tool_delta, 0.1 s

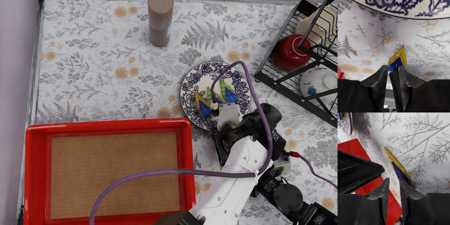R 217 700 -75, -50 64 58, 41 77 -50, 18. L 195 689 -39, -5 100 -7, 97 7 22, 19. Camera 723, 5 99 13, 100 -5 0

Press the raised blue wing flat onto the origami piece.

R505512476475499481520 L501427415498503503539
